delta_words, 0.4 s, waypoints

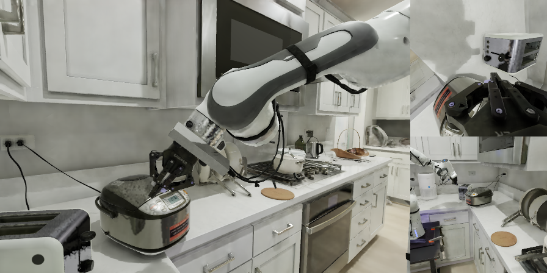R -121 174 462, -61 80 -2, -79 -60 -11, 0. Camera 431, 0 8 100, 100 -1 0

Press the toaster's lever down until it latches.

R left 56 up 4 near 17 tipnear 3 cw 3 tipleft 6 close 1
